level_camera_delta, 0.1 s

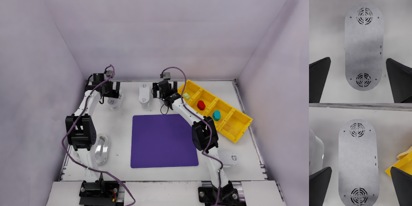R 54 875 660, -4 53 85, 100 -1 6, 94. L -288 863 640, 13 74 66, 98 0 -19, 90. Camera 989, -1 84 55, 100 1 0

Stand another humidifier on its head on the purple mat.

R500500500500500500501 L505505513502501500501
